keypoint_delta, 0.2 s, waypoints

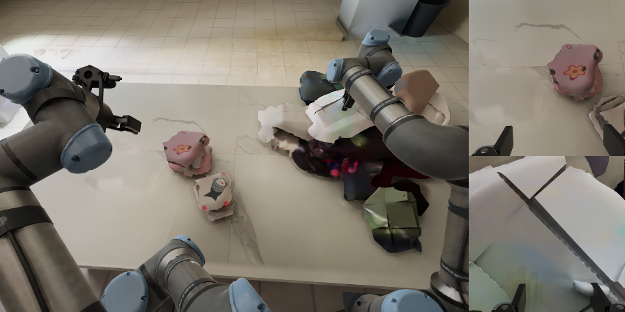R 484 703 845, 3 99 11, 27 -11 96, 65. L -318 478 468, 1 87 49, 100 2 -7, 88. Camera 905, -1 79 62, 100 1 0

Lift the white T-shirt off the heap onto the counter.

R501508501500500498500500498
